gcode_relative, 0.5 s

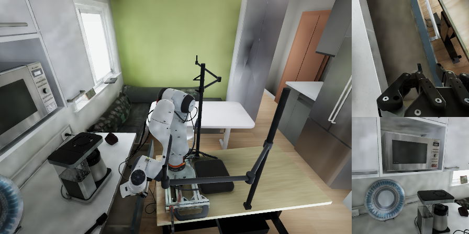R 261 200 32, 17 -41 -90, -87 37 -33, 35. Camera 79 891 976, -8 -86 -50, -100 9 0

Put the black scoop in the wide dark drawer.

G91 G1 X34.8 Y39.6 Z19.2 A5.5 B1.3 C-2.0 S35.3
